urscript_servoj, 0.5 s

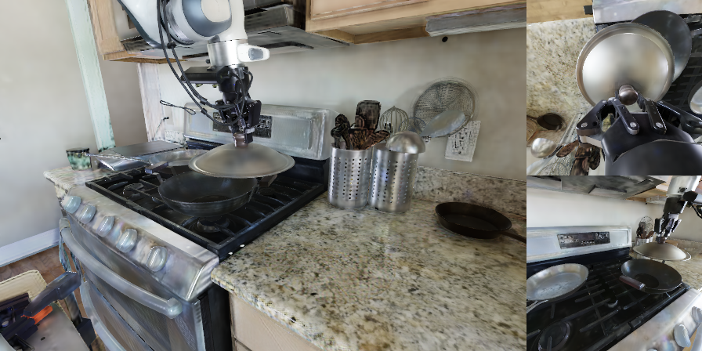R joints -3 -2 8 -130 0 137 11, 553 45 235, 15 0 -99, 9 100 2, 43. Camera 69 -421 359, 73 61 -32, 63 -77 -2
servoj([-0.0555, -0.0272, 0.1408, -2.2615, -0.0029, 2.3901, 0.1839])
rq_move(130)

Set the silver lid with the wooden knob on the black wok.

servoj([0.0081, -0.0860, 0.2237, -2.3188, -0.0527, 2.3981, 0.3979])
rq_move(248)
